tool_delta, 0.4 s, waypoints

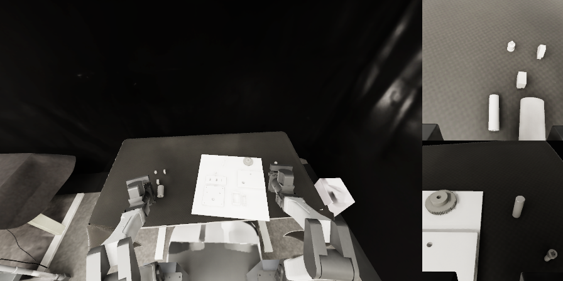R 306 803 457, 8 56 82, 100 -1 -10, 13. L -331 815 387, -22 64 73, 96 0 29, 33. Camera 865, -1 72 70, 100 2 0

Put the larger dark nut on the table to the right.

R486518500496508504487 L500500500500500500501
